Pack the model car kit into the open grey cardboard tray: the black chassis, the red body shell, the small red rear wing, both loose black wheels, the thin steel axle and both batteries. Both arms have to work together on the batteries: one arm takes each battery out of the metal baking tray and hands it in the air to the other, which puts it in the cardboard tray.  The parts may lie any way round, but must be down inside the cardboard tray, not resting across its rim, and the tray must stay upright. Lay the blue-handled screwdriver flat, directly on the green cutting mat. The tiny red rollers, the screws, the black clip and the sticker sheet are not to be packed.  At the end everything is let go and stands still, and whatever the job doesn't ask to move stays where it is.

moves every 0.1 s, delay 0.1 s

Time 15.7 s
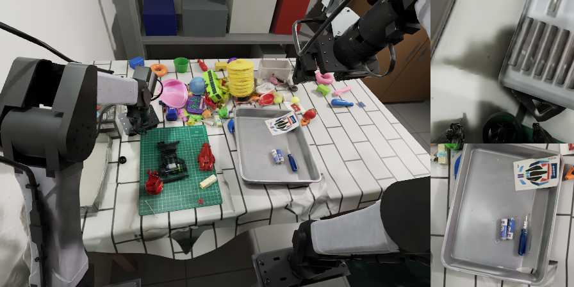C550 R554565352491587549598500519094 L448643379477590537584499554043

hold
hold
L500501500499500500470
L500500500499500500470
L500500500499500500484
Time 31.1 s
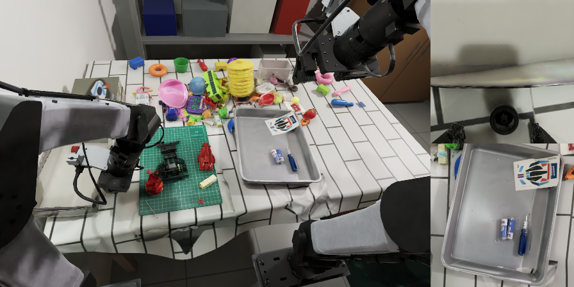C550 R554565352491587549598500519094 L442636324457590500498500600042

L500522508
L501520508501499500500
L500517505
L499515503499499501500
L499512503
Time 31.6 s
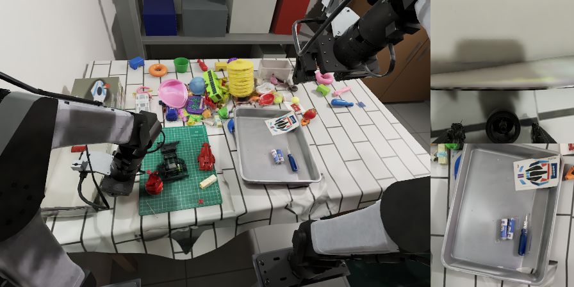C550 R554565352491587549598500519094 L443641324457590500497499600042

L499510504
L499509504
L499508505
L498509505
L499507505
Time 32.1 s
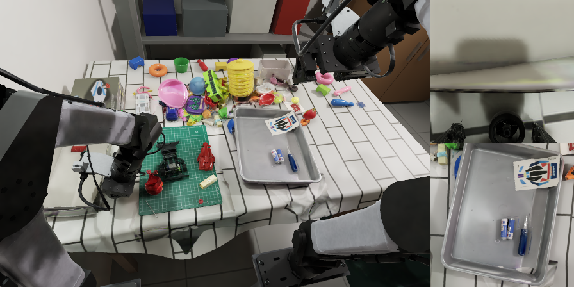C550 R554565352491587549598500519094 L443642324457590498497501600042

L500503504
L499500503
L499499502
L499499502
hold
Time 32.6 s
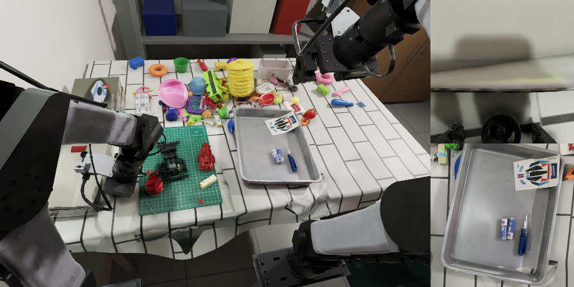C550 R554565352491587549598500519094 L443643325457590499497500600042

hold
hold
hold
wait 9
L500500499499500500470
L500500499499500500470
